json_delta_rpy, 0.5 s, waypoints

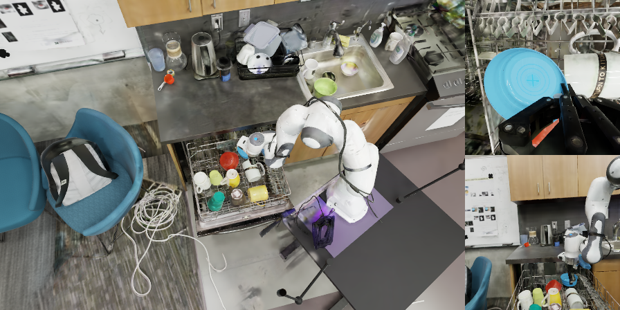R 481 219 -135, 20 -9 -98, -90 39 -21, 3. Camera -90 767 1436, 36 -27 -89, -60 -80 0

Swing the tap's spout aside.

{"arm": {"position": {"x": 4.2, "y": -0.2, "z": -7.7}, "rotation": {"roll": 0.3, "pitch": -0.4, "yaw": 0.0}, "grip": 0.27}}
